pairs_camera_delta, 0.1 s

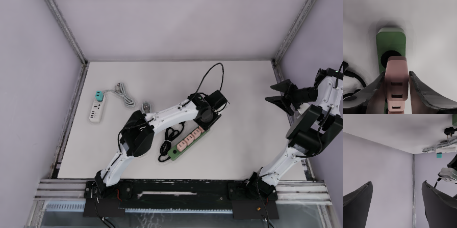R 434 -84 891, -53 10 84, -52 74 -42, 65. L 153 55 961, 31 25 92, 66 64 -40, 26. Camera 945, -3 -49 -87

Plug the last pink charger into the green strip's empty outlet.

R: grip=+1 | L: position x=-2 y=+4 z=+11 rotation rx=-0.8 ry=-0.9 rz=+0.5 grip=-26
